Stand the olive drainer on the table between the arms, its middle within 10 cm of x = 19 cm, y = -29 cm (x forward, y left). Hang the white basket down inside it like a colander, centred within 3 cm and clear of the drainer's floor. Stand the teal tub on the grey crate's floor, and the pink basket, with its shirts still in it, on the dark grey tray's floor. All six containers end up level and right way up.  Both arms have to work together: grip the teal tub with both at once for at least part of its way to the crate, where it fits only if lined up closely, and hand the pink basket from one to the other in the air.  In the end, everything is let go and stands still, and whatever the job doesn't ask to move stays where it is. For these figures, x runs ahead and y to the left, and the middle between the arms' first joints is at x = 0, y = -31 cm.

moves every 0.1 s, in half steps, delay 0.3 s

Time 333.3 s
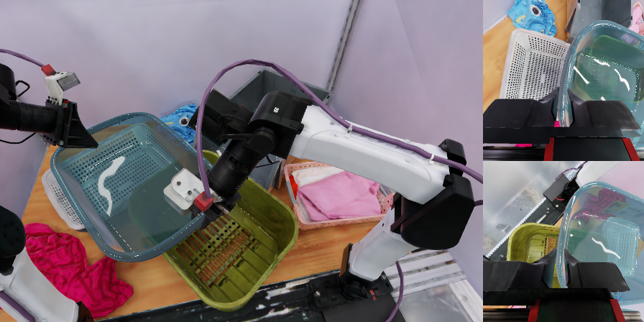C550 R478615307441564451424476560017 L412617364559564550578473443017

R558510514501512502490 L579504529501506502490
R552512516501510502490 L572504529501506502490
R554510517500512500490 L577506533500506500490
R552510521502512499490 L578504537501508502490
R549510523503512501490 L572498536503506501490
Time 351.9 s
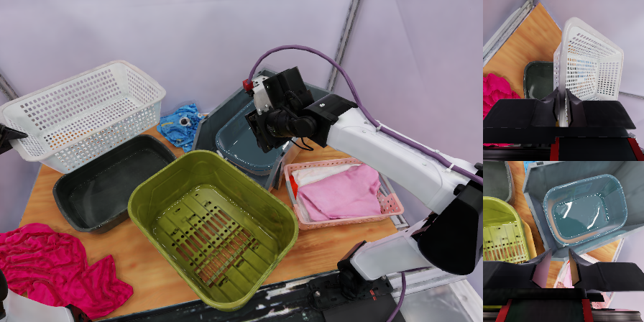C550 R516626373468567567584487553038 L371609360485561578555440557014

R582542450487564506500
R582542450487564506500
R581544448487564506500 L512500497500512500490
R581542448489564505500 L524500493500524500490
R581542448490564507500 L544500490500542500490
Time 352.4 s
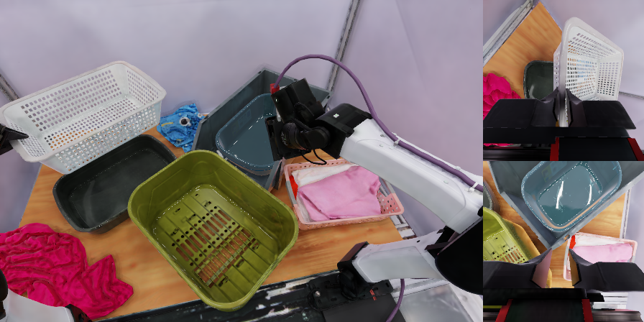C550 R527630365486571569597497522038 L371609359485561578555440558014

R581542448492564506500 L560500486500554500490
R583542447492564506500 L571500484499560498490
R583542447493564504500 L577498485498564497490
R584542446493566504500 L584492490499564498490
R587542447493566504500 L594492490499566496490
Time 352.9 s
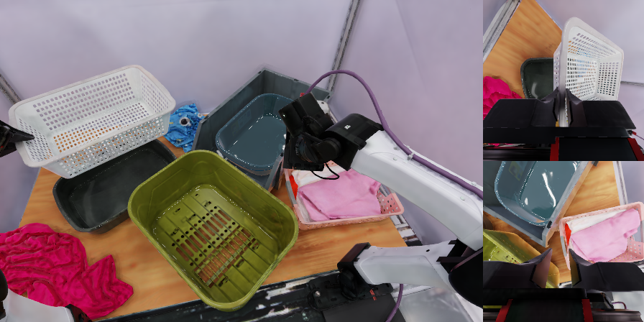C550 R537634358503574568599506488038 L376610359497560580564440548014

R587542447495566503500 L607494487499568496490
R588542449497566502500 L617496487497570492490
R591542449496566501500 L621496487497570492490
R593542448497566499500 L624496485496568491490
R578534458497552495500 L595496480496550491490
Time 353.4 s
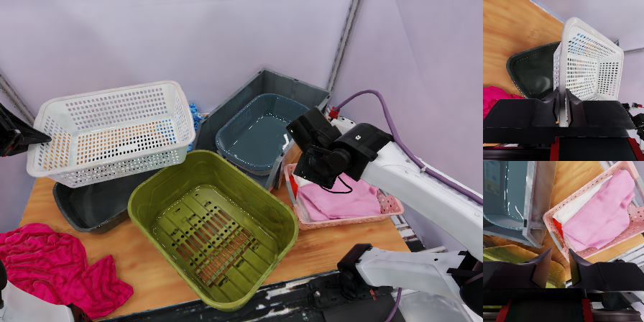C550 R545638350517576563589516457038 L387610359522560577578442524014

R575534457497550495500 L595496477493548490490
R576532459497550495500 L597494476493546490490
R573534461496544493500 L586492481493542490490
R575532457497544492500 L599494480492546488490
R574532456497546492500 L603496475491546487490
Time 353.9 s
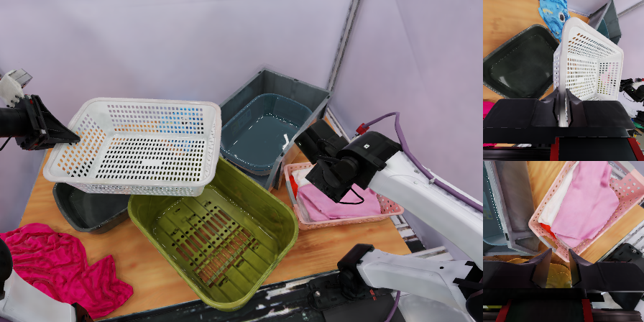C550 R552641345529578556570523433038 L404610360544561566582443497014

R572532457496542491500 L596496475491542487490
R574532456496544491500 L605494471489544488490
R574532456498544489500 L607492470489544488490
R573530454498542489500 L601490471489542488490
R573532454498544489500 L605492466488542486490
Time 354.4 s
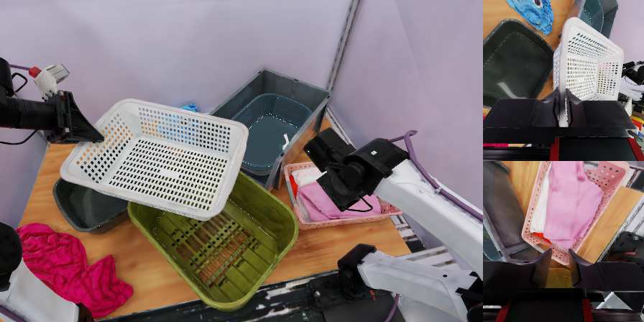C550 R558644341536579550553527420038 L418610361556562555581445479014

R571530455496542491500 L601494464487540487490
R569532456495538489500 L594494464487538487490
R562530459494532487500 L579492464485532488490
R554528459493526486500 L566492466485526488490
R551526461493524486500 L555492463485522488490
